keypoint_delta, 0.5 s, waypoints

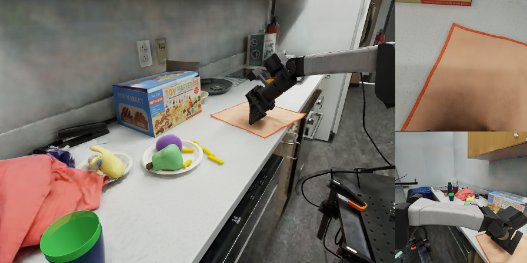R 204 342 754, -63 71 33, 49 3 87, 73. Camera 358, -2 46 89, 100 4 0

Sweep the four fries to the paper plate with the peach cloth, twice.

R530394459498501483490498498
